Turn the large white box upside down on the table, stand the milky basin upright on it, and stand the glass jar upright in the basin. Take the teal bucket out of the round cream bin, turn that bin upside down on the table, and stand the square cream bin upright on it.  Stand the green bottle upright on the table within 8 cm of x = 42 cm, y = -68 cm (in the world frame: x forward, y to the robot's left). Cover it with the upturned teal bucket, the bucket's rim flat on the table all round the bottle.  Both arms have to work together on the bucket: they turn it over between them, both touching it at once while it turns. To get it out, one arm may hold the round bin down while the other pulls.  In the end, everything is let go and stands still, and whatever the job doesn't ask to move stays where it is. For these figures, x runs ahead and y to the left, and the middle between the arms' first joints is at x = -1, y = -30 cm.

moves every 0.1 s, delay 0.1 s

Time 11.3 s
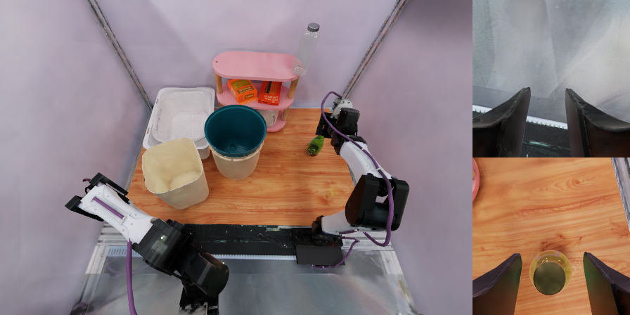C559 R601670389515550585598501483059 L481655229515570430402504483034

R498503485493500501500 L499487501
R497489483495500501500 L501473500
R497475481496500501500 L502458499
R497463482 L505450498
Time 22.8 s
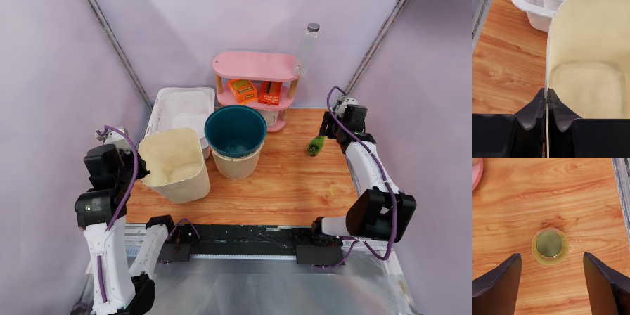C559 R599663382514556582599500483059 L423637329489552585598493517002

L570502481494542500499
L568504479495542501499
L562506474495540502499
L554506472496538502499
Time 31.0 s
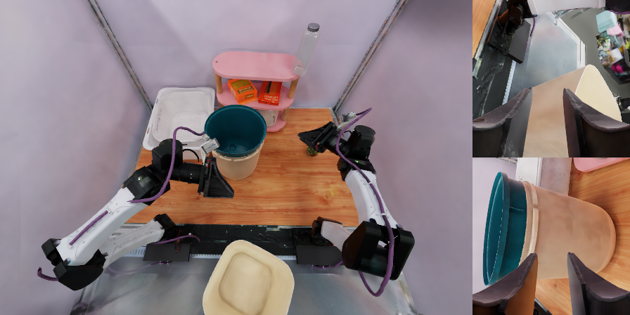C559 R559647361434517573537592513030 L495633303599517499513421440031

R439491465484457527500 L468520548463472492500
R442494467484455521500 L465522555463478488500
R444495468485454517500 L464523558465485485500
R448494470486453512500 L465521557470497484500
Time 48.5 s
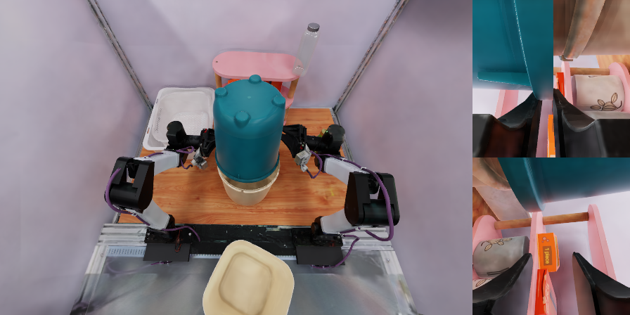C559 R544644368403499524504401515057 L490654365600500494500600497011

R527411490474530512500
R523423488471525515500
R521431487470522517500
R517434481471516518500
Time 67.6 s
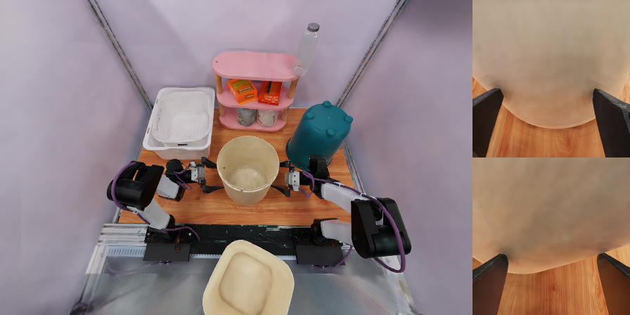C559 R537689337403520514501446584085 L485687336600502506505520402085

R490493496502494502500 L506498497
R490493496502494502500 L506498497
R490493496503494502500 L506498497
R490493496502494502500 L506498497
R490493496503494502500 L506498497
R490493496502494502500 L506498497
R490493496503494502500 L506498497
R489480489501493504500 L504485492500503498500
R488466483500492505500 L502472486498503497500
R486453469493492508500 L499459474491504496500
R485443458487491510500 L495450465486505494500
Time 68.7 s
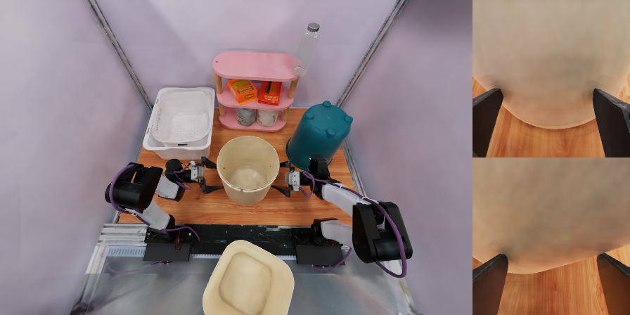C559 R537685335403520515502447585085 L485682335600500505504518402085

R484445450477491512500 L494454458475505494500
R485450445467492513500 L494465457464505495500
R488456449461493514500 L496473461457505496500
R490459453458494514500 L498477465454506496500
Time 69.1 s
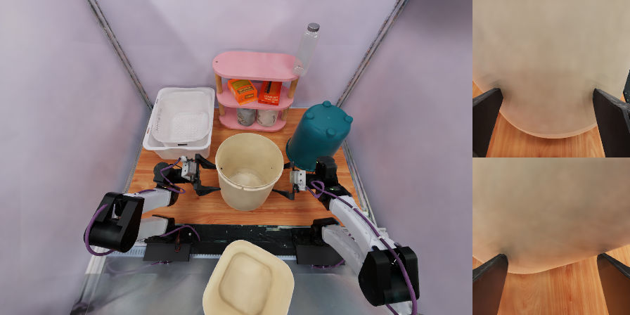C559 R535672324402514514508467594085 L483667325600494502502500400085

R492464461457495513500 L500483470451506498500
R494468466457497512500 L502485474451506498500
R495470473459498512500 L503484478453505499500
R497470478461500511500 L505483482454505499500
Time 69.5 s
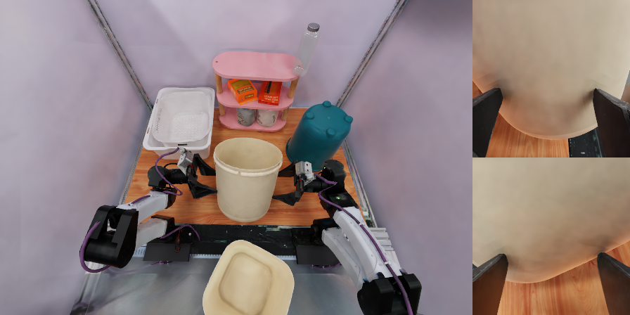C559 R534665315401508512512509599085 L482663320600493502499458409085

R498472485462501511500 L506483487454505499500
R499473490463503511500 L507482492455504500500
R500476494464504511500 L508483496456504500500
R501478497464505510500 L509484498456503501500
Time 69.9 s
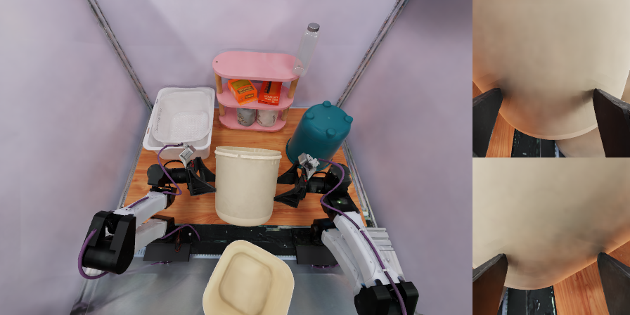C559 R534660311401503514513550586085 L482660318600495502497425434085

R502479500465505510500 L510485500456502501500
R502482502464506510500 L511486502456501502500
R502486505464507510500 L511489505457500502500
R503488507464508510500 L511490508457499503500
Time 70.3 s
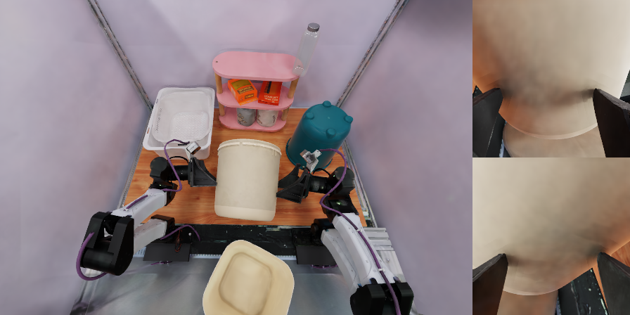C559 R535657311402500519512579560085 L483658318600498501498405469086

R503491510464508510500 L512492511458497504500
R504494512463509509500 L513494515458496505500
R505497515462510509500 L514497517458496507500
R506500517461511508500 L514500518458495508500
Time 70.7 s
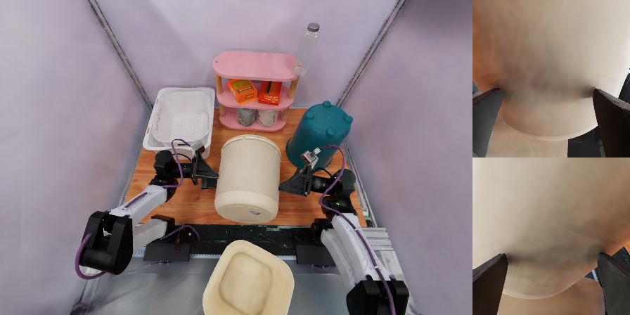C559 R537656313403500525507596528085 L485658321600503501503400507086

R507504518460511508500 L515504518457495509500
R507508519459511508500 L516508516458495509500
R508512520459511507500 L517510515458497510500
R509514520459511506500 L517512514459498510500
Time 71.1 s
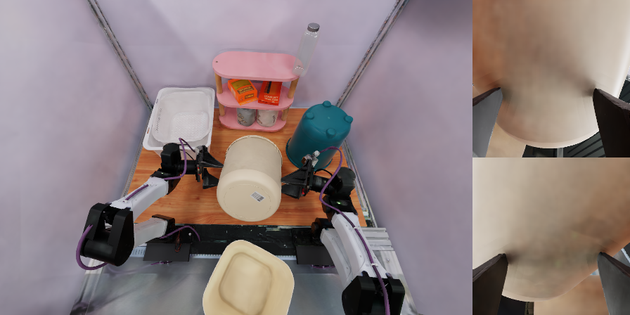C559 R539658317406505533501599489085 L487661328599513505509412546086

R510517520459510505500 L519513513459499511500
R511518520460509504500 L520513510460500510500
R513520520461508503500 L521514509461500509500
R513523518462507502500 L522516507461501508500
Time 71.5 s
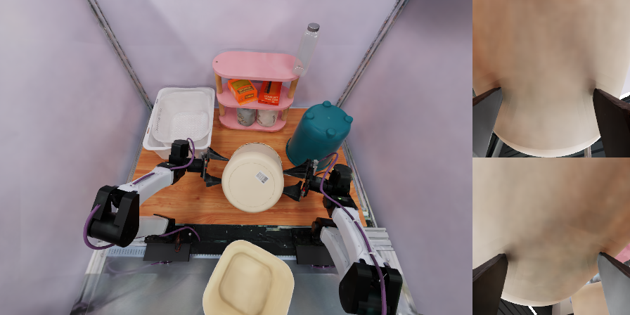C559 R543665323409515539492585449085 L491668334596526502515438577086

R514529516464505501500 L523522506463502508500
R514533513467504500500 L523526505464502507500
R511530508477501499500 L519524501473503504500
R507526503487500499500 L515519497481503501500
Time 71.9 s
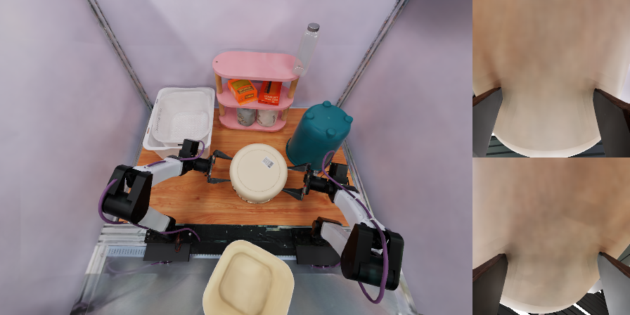C559 R548676329411528536485556419085 L495679339593535494517471594086

R503518500497498497500 L510512495490503499500
R501513500503498496500 L507506496496502498500
R502509499505498497500 L504502497499502497500
R504508498505499497500 L500502497500501497500
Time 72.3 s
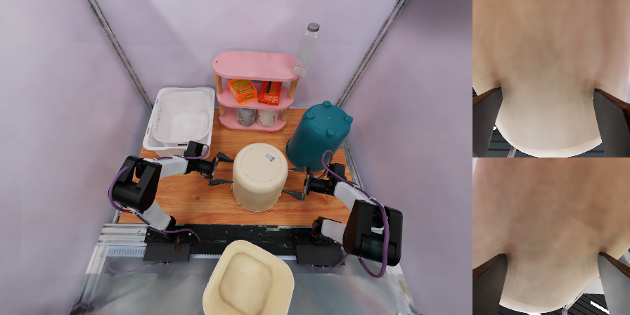C559 R550681330412531535485552416086 L496683339593536491517480596086

R512504496504503498500 L492499498500499497500
R520500494503506498500 L484496500500496498500
R517498495502505499500 L484496499500497498500
R509496495 L487496496
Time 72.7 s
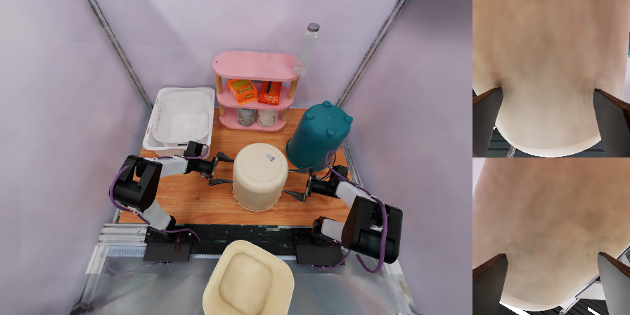C559 R554682329415532541480554418086 L494684341593536494514480597086

R501495497503499500500 L494495491
R500494500503499500500 L497495490500502497500
R501494502503499500500 L497494490500501497500
R501494502503499500500 L497495491
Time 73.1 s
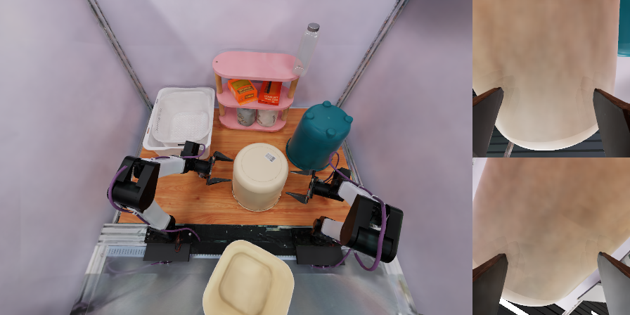C559 R554683328415532541481553418086 L493684340593536495513480597086

R501494502503499500500 L498495494
R501495502 L500496498
R501497501 L500497499
R500498500
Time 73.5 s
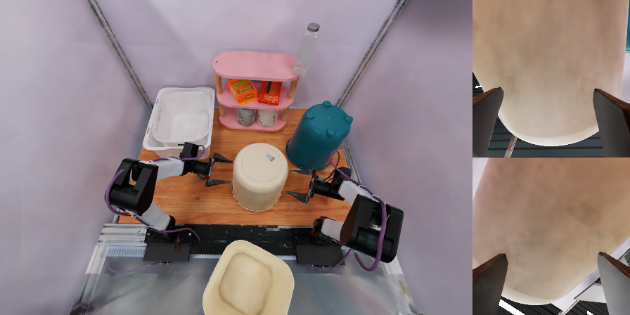C559 R555682328414532540482556419086 L493683338594535494514480597086

hold
hold
hold
hold
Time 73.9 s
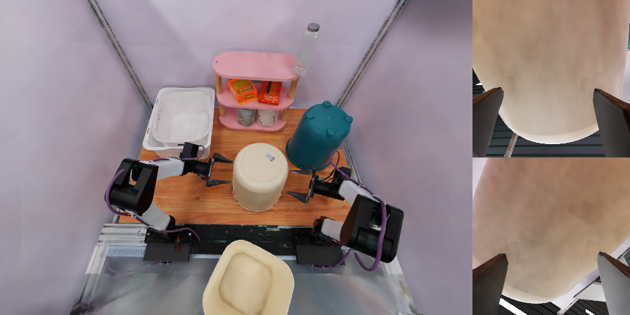C559 R554681328414531540482556419086 L493682338594534493514480597086

hold
R510489501505501496500 L485489504503496504500
R519477501509501492500 L469478508505492508500
R526460506520503483500 L451474513509483518460
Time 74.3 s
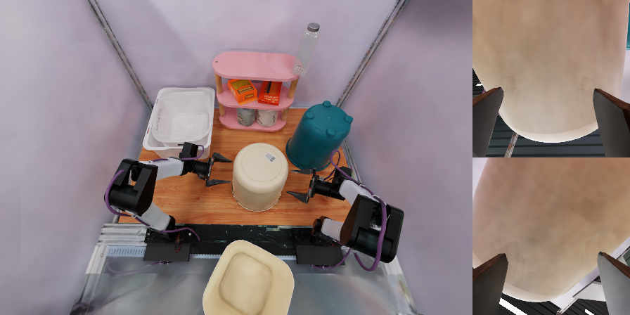C559 R557678330415531543482559422086 L489680339594535497511479597086

R524451507526504475500 L441475517511476526460
R518448508529505469500 L438485518511472534468
R517447512530506465500 L437495518509470539494
R519449522529507464500 L437501522509472543500
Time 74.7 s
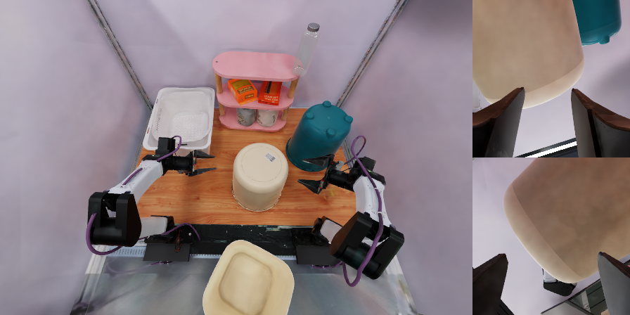C559 R564658333426534559498586448086 L471670344581551528491463593043

R522451530528508465500 L435501525509474547500
R522452538529506465500 L432497529511480550500
R521450544533504464500 L429493531512485553500
R518450551536499465500 L427490533512492555500
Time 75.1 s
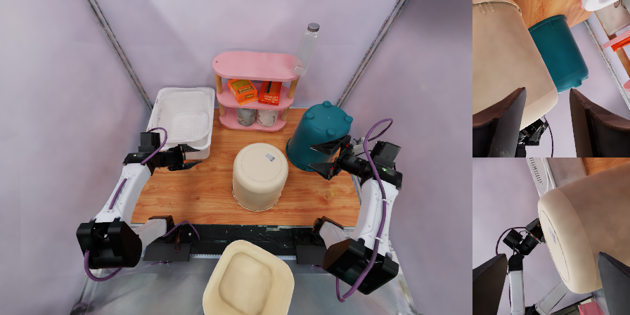C559 R568641341439534571525594476086 L455666352548572550490447585042

R518451557539496465500 L427489533510497556500
R517456566541492467500 L426492536507501557500
R517459572543489468500 L424493536505503558500
R515463578545486469500 L420495538501504559500
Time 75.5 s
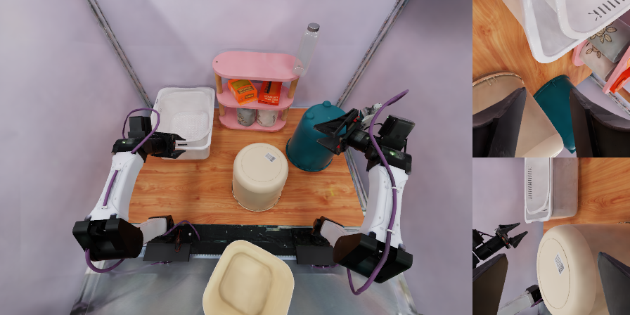C559 R571628358439525575549587510086 L439661362513579559518439577042

R512463580548484470500 L417496540498503560500
R508463583551484470500 L412502542493499560500
R506467586552484472500 L410507542490494560500
R507471587552489473500 L414509539488488555500
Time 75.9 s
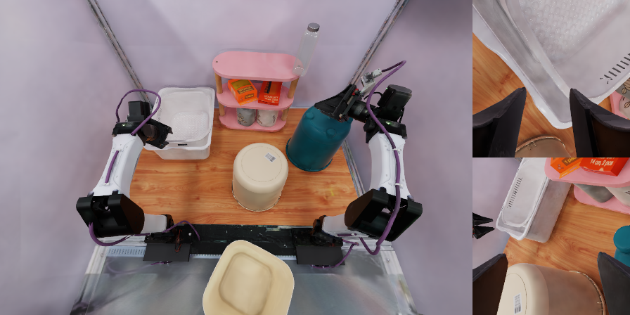C559 R575622383431512571561563549086 L419665374477580555547459578042

R508473588553493474500 L420508535487483552500
R507475578551499476500 L440497524492485539500
R506474569550503477500 L459488514497489528500
R503474544538505484500 L475480506501493518500
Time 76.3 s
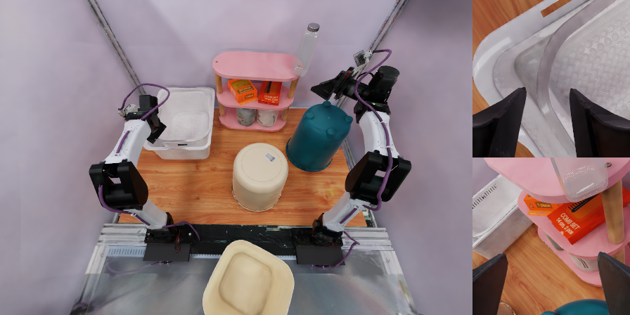C559 R578622408425499566564525573086 L403673381447574541549488586042

R502473525528505489500 L483477506504495514500
R502475511518506494500 L487479506504496511500
R502478508513506496500 L488481506504496510500
R501483507510506498500 L490483505503497509500
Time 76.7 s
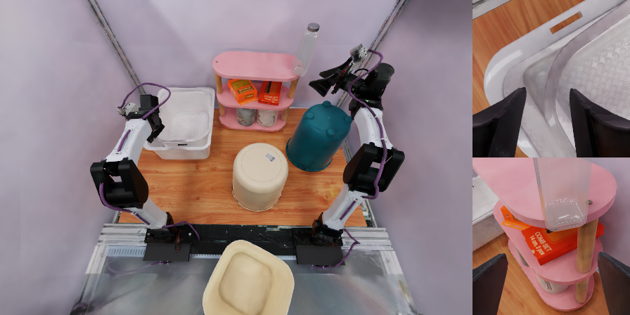C559 R578619412424494565565507576086 L401670381442570541549490587042

R501486507508506499500 L491488503502497507500
R501487506506505500500 L493494500500497505500
R501491505504504500500 L495499498499498503500
R501494503502503500500 L498502498
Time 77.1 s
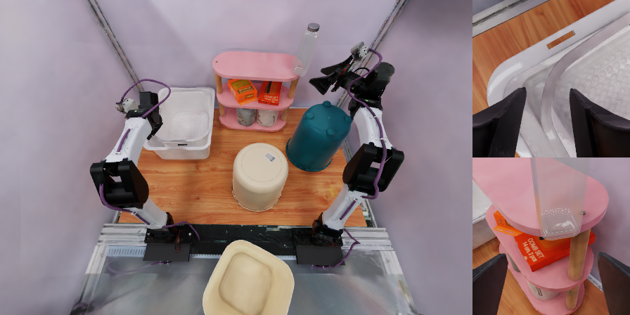C559 R578617414426491567567502574086 L399666383437565542547490588042

R501496501 L500504499
R500498500 L501504499
L501504499
R499499498 L501504499
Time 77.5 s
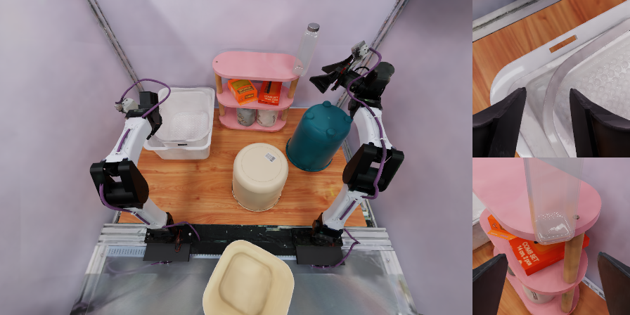C559 R578616414428490569569501572086 L398666382436565541547491588042

R499499498 L501504499
R499499498 L501504499
R499499498 L501503499
L501502499
L501502499
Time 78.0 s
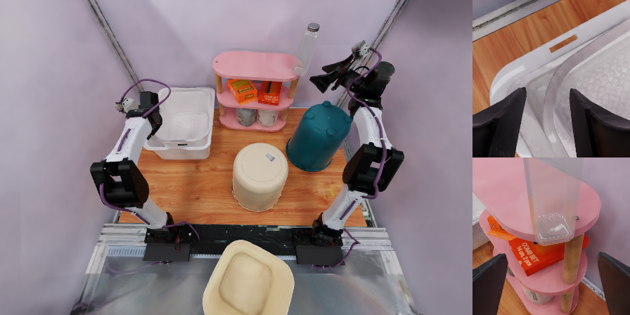C559 R578616414428490569569501572086 L398666382436565541547491588042

L501502499
L501502499
L501502499
R499499498 L501502500
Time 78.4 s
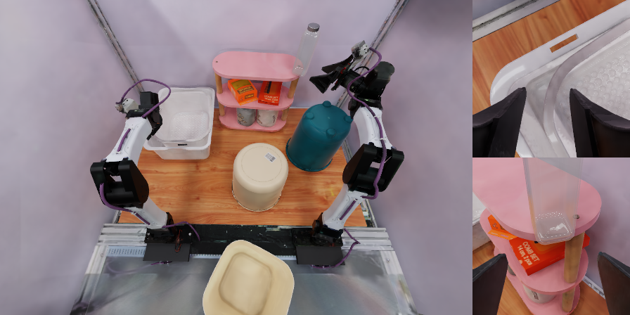C559 R578616414428490569569502573086 L399667382436565540547492588042

R499499499
R499499499
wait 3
L504511500500503500500
L508521500500506500500
L508535501500505500500
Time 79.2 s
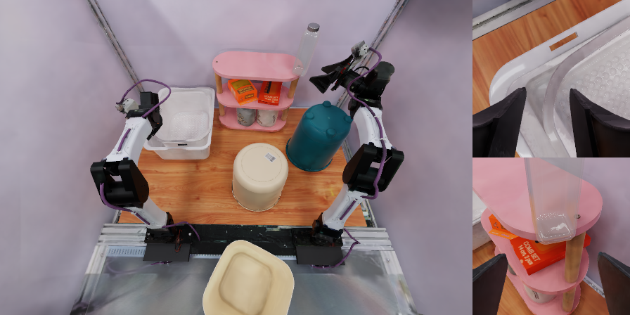C559 R578616414428490568569502573086 L399669382437566541548492587042

L508540503502504500500
L505533508505502500500
L503529510506502500500
L502525511506501500500
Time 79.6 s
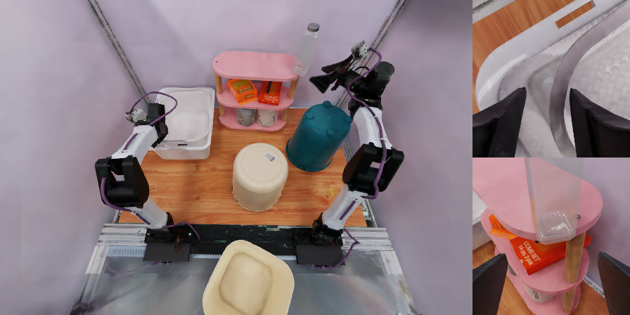C559 R578616414428490568569502573086 L401681381439567541551494586042

L502525509504501501500
L502522504
L502519499
L500516494497500500460
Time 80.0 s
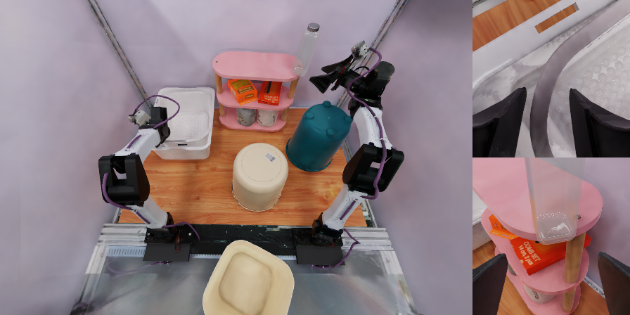C559 R578616414428490568568502573086 L402684386439564547552488585042

L500515491496500500460
L500513492496500500472
L499511492497499501485
L499511492497499501484
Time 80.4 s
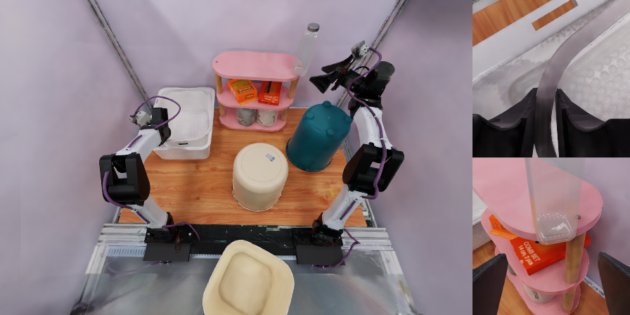C559 R578616414428490568568502573086 L402685385439564546552488585016

L499511492497499500484
L499509493503500496490
L500508494509500492490
L501506495515500488490
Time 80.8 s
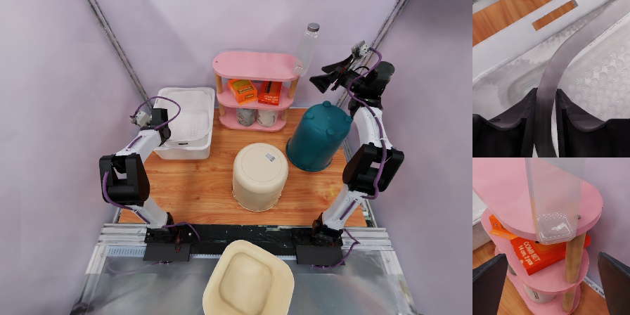C559 R578616414428490568568502573086 L402685385439562549552484584016

L503504497518500485490
L502503495518500484490
L502504491516500485490
L499505483512499486490
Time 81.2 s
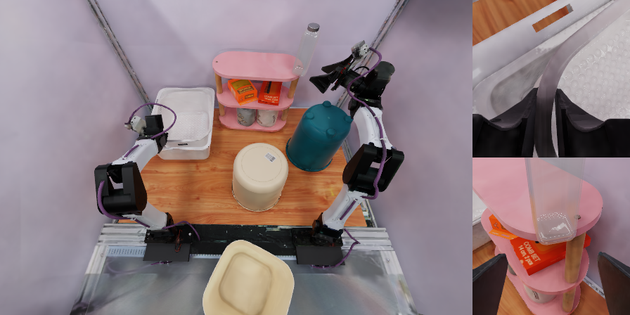C559 R578616414428490568568502573086 L402683386447557562551462578015

L496506476509499488490
L492508467504498491490
L489509461500498494490
L488508458499498495490
